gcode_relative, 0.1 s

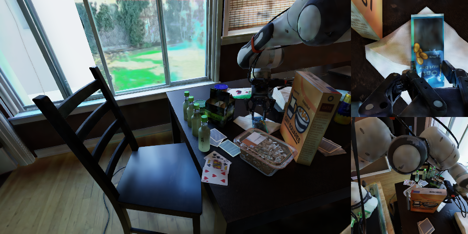R 563 -245 29, -41 32 -85, 63 78 -1, 48. Camera 95 396 514, 78 -33 -53, -44 -89 -8

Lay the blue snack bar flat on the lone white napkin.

G91 G1 X0.1 Y-0.2 Z0.4 A0.0 B0.0 C0.0 S30.0
